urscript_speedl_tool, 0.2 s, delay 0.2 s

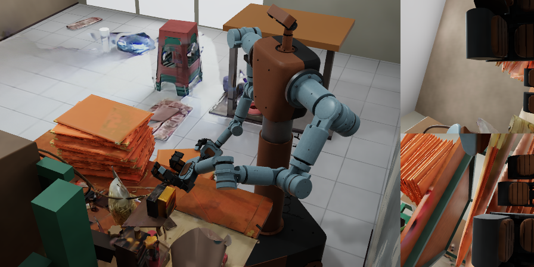R -31 1487 1968, -53 -52 -67, 28 -85 44, 23, tips -73 -74 107, -75 -113 112, -46 -109 102, -14 -81 62, 5 -92 53. L -150 1027 1279, -80 -61 1, -38 50 78, 67, tips -75 70 111, -86 147 115, -62 159 114, -12 83 62, 8 92 53. Camera 1221, 0 56 83, 100 0 0

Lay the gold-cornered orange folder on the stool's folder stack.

speedl(in_tool([0.000, -0.018, -0.004, 0.00, -0.02, 0.01]), a=5) # right
rq_move(255) # right
set_thumb([0.000, 0.000, 0.000]) # right
set_index([0.002, 0.006, -0.003]) # right
set_middle([0.000, 0.000, 0.000]) # right
set_ring([0.000, 0.000, 0.000]) # right
set_little([0.000, 0.000, 0.000]) # right
speedl(in_tool([0.003, 0.023, 0.071, -0.51, 0.71, 0.50]), a=5) # left
rq_move(149) # left
set_thumb([0.000, 0.000, 0.000]) # left
set_index([0.000, 0.000, 0.000]) # left
set_middle([0.000, 0.000, 0.000]) # left
set_ring([0.000, 0.000, 0.000]) # left
set_little([0.000, 0.000, 0.000]) # left
